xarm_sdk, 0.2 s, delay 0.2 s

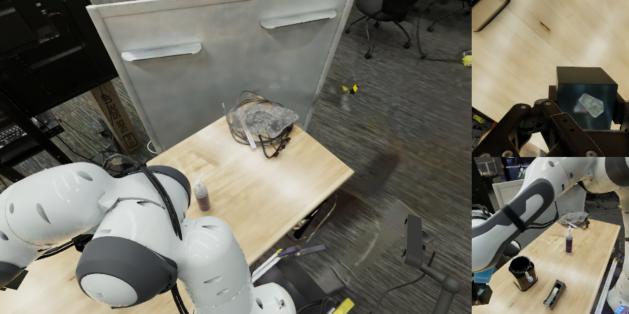R 483 396 196, -1 4 -100, -62 78 3, 51. Camera 7 -6 946, 42 -35 -84, -64 -77 0
arm.set_servo_cartesian([482.7, 395.6, 195.5, 178.2, 1.0, -141.5])
arm.set_gripper_position(505)

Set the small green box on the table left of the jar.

arm.set_servo_cartesian([490.4, 432.6, 135.3, 180.1, 0.0, -142.6])
arm.set_gripper_position(106)
